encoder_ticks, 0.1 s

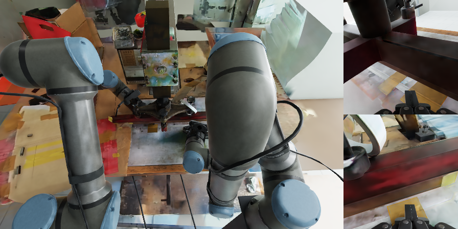R joints -12 -123 -154 5 29 99, 418 -154 2, 86 -22 -47, -30 -95 -10, 0. L joints -87 -131 -96 -97 50 167, 452 67 2, -61 -68 -42, -68 72 -17, 1. Camera -116 -13 764, 63 -2 -78, -4 -100 -1
1910,651,299,2103,2377,3176,0,1062,557,954,940,2612,3944,1

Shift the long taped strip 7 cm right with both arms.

1906,649,293,2111,2380,3169,0,1056,555,955,944,2608,3940,0
